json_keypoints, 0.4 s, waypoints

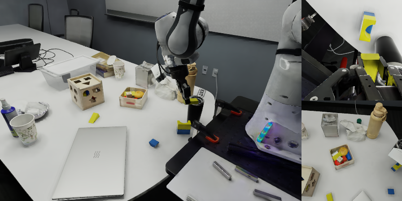R 322 -20 181, -28 -16 -95, 75 -65 -12, 29. Camera -13 594 599, 56 -64 -53, -75 -67 1
{"arm": {"points": [356.4, -1.0, 294.5, 303.9, -4.2, 183.9, 340.7, -35.9, 178.2]}}

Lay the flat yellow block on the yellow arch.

{"arm": {"points": [361.7, 5.8, 279.4, 323.6, -9.5, 166.2, 337.6, -24.0, 165.2]}}
